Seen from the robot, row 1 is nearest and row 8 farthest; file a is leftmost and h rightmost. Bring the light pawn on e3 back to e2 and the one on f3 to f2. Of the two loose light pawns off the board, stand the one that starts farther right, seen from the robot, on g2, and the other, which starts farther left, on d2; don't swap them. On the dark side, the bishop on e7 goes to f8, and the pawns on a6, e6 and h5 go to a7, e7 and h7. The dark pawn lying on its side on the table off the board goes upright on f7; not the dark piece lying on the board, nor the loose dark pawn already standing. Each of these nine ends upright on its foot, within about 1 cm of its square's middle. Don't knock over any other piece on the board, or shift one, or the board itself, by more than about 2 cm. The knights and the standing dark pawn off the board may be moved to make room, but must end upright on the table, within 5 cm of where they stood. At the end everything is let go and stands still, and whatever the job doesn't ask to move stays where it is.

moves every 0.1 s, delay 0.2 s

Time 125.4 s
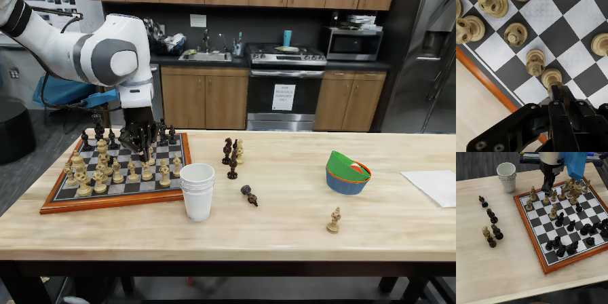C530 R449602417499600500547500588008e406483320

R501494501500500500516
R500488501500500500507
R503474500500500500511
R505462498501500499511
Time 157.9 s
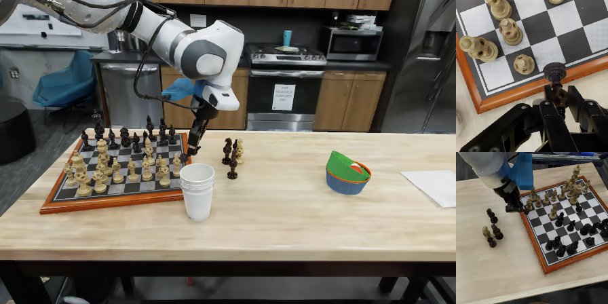C530 R480603431470595502515503599022e423502344

R472500525504475484490
R471499525505475485490
R470499525505475485490
R469498525506475485490
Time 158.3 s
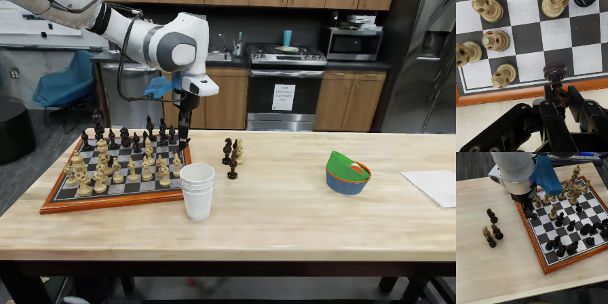C530 R471602440489599497491502600023e415501346

R468498525507475485490
R467498525507474485490
R467498524508474486490
R467498524508474486490
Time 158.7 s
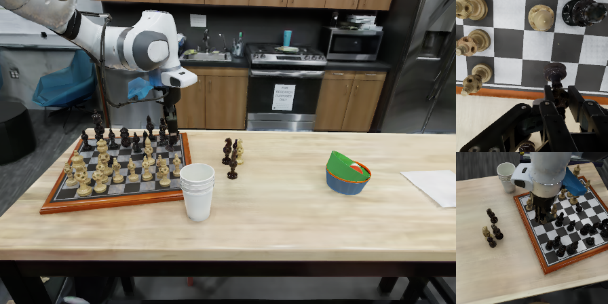C530 R463601448506600500470501596023e409498345

R467497524509474487490
R467497524509474487490
R466497524510474488490
R466497523510475488490
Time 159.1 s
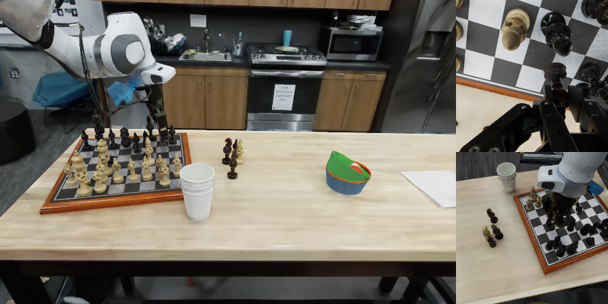C530 R454601455520597510450501587023e404496343

R475497516508481492490
R477500514507482493490
R481501514507483493490
R482502514507483493490
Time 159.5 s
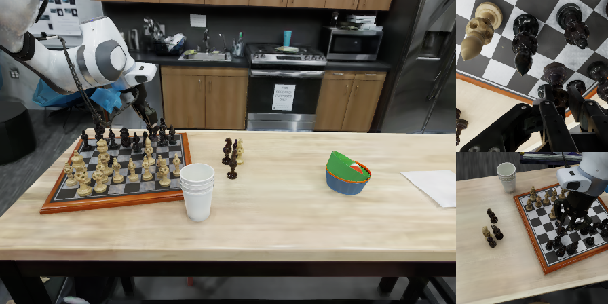C530 R446601461527594522435500576023e401495342

R485506510506486495490
R490509506504489496490
R495510504503492497490
R498510504502493497490
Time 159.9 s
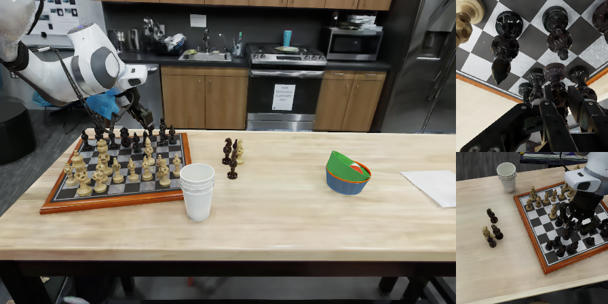C530 R441602465529590532426500568023e400494342

R498508505502494498490
R498509506502495498490
R498511507501495498490
R499511507501496498490
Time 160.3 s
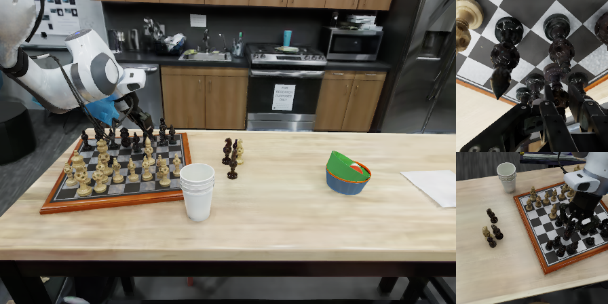C530 R440604464529589535424499565023e400494342

R499509508501496498490
R499506509501496498490
R499504509501496498490
R499503508501497498490
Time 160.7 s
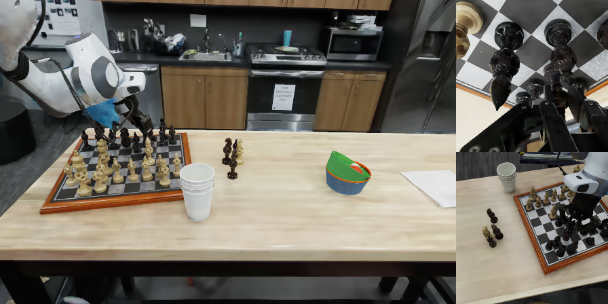C530 R440606464528589535423500564023e399495342

R500503508501497498490
R500503508501497499490
R500503506
R501501505
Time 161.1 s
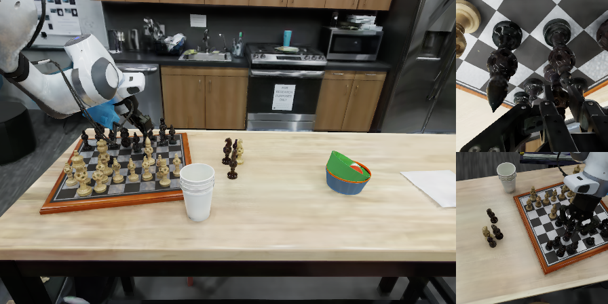C530 R440606465529589536422500563023e399495343

R502500504
R502498503
R501498503
hold
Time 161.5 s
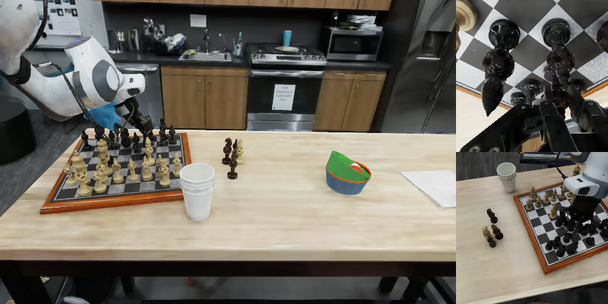C530 R440607465529589536421500562022e399496344

hold
hold
R500502499
hold
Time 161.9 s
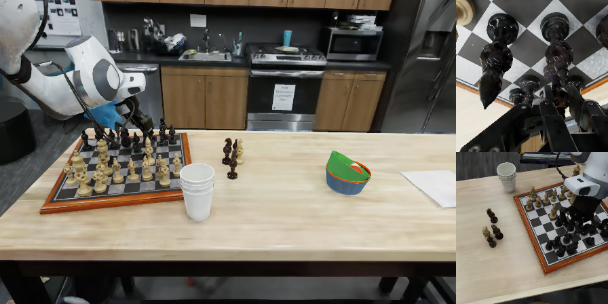C530 R440607466529588537421500561022e399496344

hold
hold
hold
hold
R499499499500500500514
